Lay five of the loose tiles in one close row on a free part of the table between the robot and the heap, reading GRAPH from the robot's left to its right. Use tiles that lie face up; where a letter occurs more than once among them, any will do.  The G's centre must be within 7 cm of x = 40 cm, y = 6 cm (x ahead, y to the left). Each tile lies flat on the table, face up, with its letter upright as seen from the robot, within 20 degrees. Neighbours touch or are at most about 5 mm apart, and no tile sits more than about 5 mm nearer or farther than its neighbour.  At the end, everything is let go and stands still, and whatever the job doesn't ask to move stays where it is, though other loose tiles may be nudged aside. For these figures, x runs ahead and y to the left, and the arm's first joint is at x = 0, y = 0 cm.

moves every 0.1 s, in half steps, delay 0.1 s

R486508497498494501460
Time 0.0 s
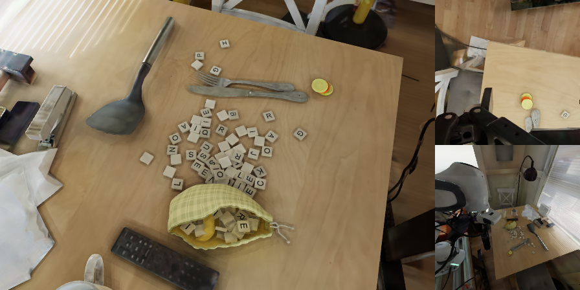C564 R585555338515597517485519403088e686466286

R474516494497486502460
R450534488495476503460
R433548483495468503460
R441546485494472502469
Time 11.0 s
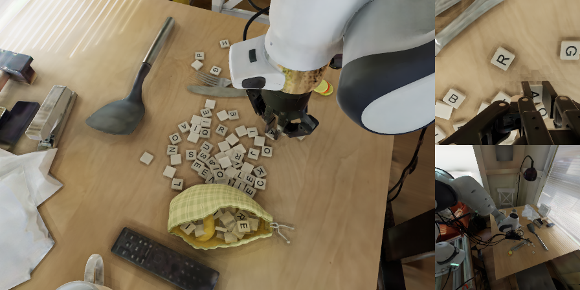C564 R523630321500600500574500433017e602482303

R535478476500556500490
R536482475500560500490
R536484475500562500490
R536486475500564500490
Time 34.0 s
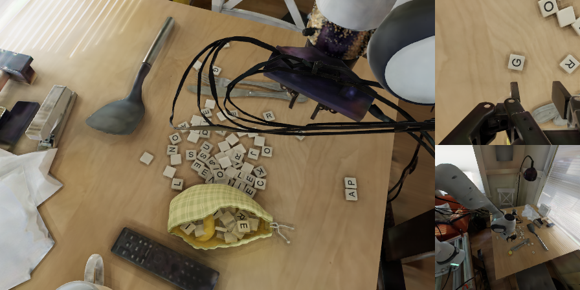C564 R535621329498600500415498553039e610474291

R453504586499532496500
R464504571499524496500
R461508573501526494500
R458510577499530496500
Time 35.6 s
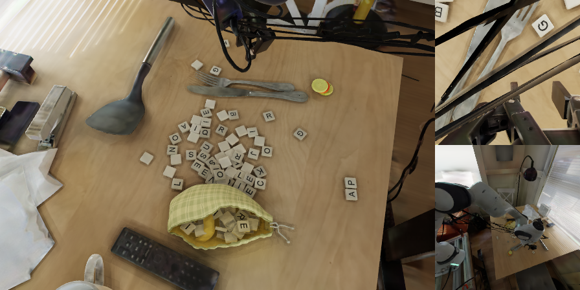C564 R511624366498600500457499590039e590496302

R461528573499532496500
R472522558499524496500
R476524553499520496500
R479524546501518497500
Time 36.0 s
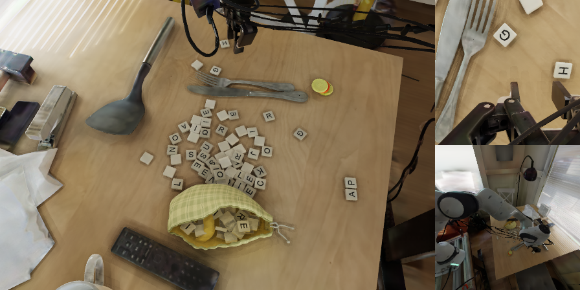C564 R506627374499600500470500596039e586503305

R482522544501518497500
R485522542501516497500
R489520537501510497500
R493520532501506497500
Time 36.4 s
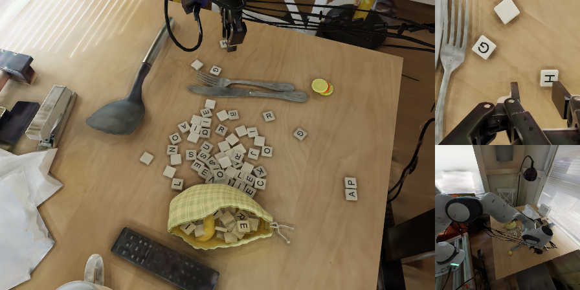C564 R503630377499600500478500598039e584508308

R496520529
R497518527
R499518523
R500518522
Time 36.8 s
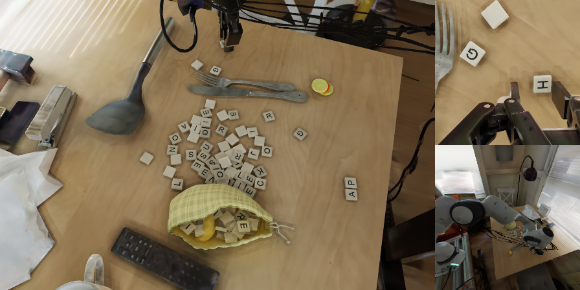C564 R502632379499600501480499598039e582512309

R501514519
R501510516
R503506515
R502504513
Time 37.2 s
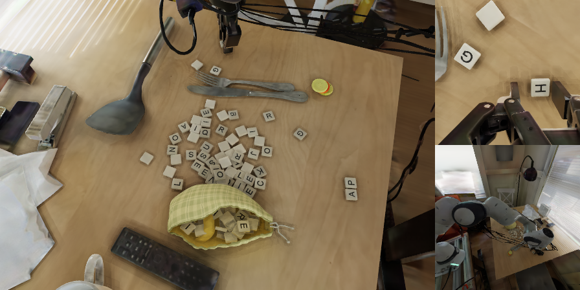C564 R501634380499600501480499598039e582513310

R503502515
R504502512
R501502509
R501502504
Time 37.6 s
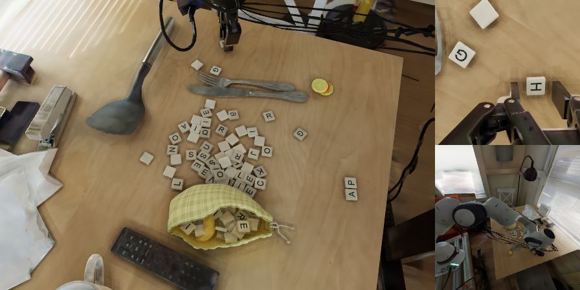C564 R502634382500600500480500598039e582514310

hold
hold
hold
hold
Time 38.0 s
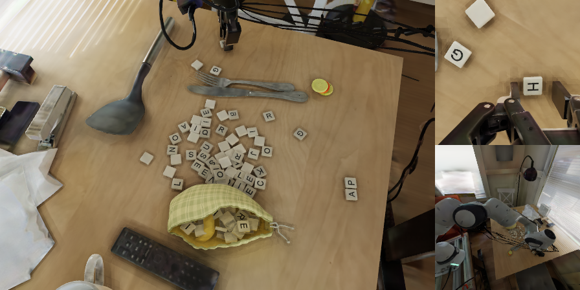C564 R502634382500600500480500598039e582515311

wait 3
R502498499500500500461
R502498499500500500461
R503490498500500500463
R504482495500500500474
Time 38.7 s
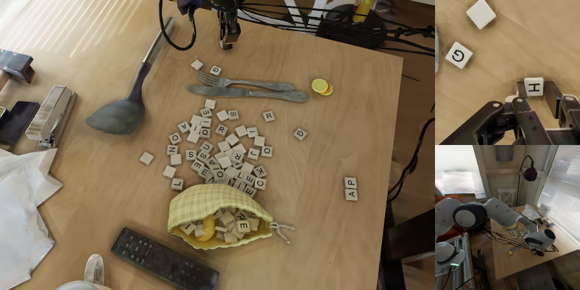C564 R501634382500600500480500598022e582515311

R515468480500490500482
R527454465500480500482
R545448442499468498482
R561448424499460498490
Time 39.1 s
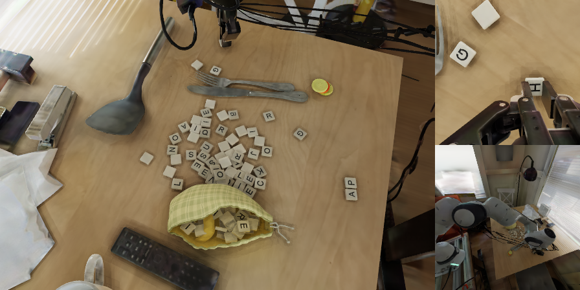C564 R501632381500600500476500597017e582512310

R568454422500462500490
R575460415501460502490
R581466410501460502490
R586470409501460502490
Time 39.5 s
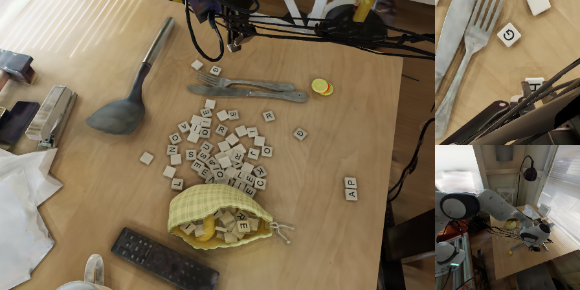C564 R507627371501600500460500592017e586503305

R588474405501458502490
R589474404499458503490
R589476407499458503490
R589476407499458503490
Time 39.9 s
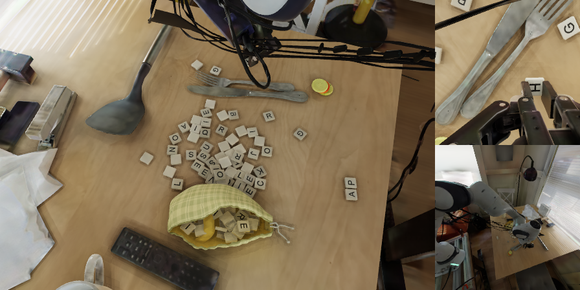C564 R515625359501600500444501583017e591493299

R589478407499458503490
R588480410499458503490
R588482410499458503490
R588484410499458503490
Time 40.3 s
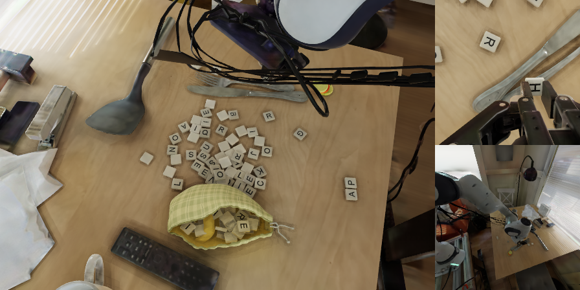C564 R523624347502600500429501571017e598485295

R587484411501458504490
R587486411501458504490
R587488411501458504490
R585490412498458504490
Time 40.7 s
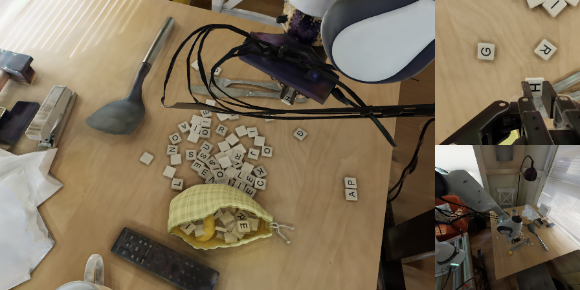C564 R532624335502600501417501556017e605479293

R584492413498458504490
R585494415498458504490
R584496418501458504490
R584500418501456504490
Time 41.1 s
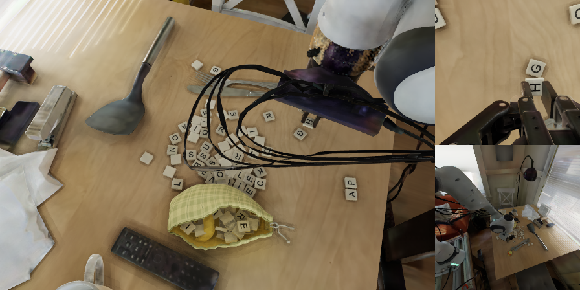C564 R541625323502600500408502540017e610474291

R581504420499454506490
R572502431498458504490
R563504444498462504490
R554504455501468504490
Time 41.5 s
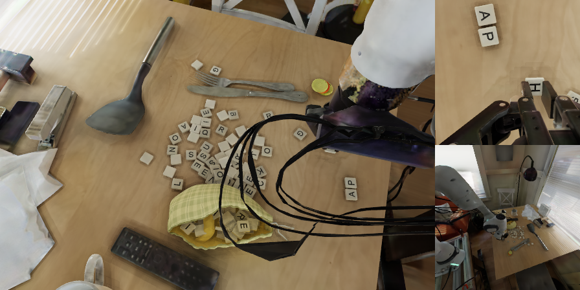C564 R549628312502600500402502521017e614472289

R548506464501472504490
R541502474501480504490
R535502481499486503490
R531504486499490503490
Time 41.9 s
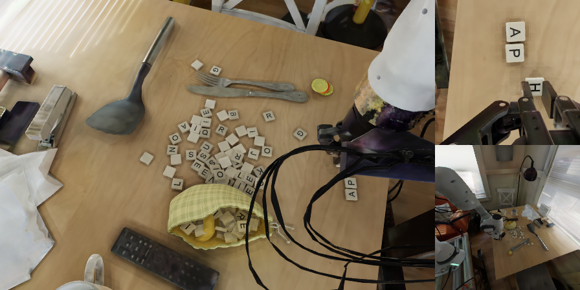C564 R553630307502600500401502510017e615471288

R528504488501494504490
R526504492501496504490
R524506496
R522510500
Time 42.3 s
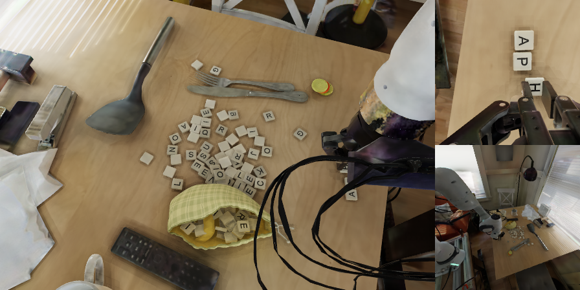C564 R554631304501600500400501508017e615471288

R521508502
R519506506
R518506509
R518504509
